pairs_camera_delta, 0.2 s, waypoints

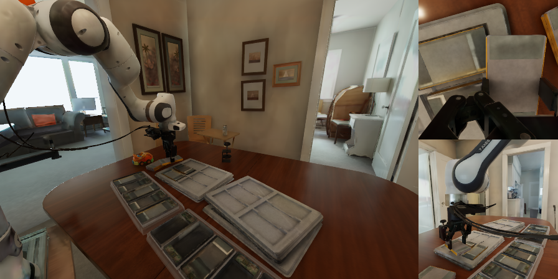R -213 105 918, -1 95 32, -56 -27 78, 62. Camera 438, -2 -96 -29

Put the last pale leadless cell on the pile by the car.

position x=-58 y=-16 z=+38 rotation rx=-0.5 ry=-21.0 rz=-6.3 grip=-17
